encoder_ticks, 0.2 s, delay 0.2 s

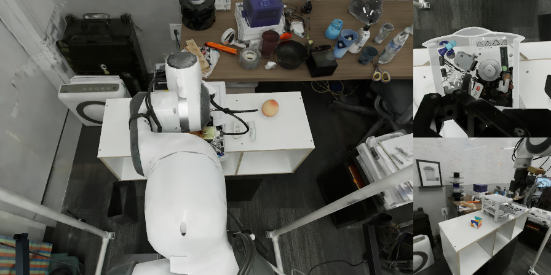R joints -4 2 8 -121 -2 121 6, 531 31 531, -6 -1 -100, 2 100 -2, 88. Camera 128 -20 1315, 46 0 -89, 0 -100 0
2004,2066,2136,666,2023,3420,2114,88

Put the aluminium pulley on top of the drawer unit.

1992,2093,2126,663,2024,3472,2078,88
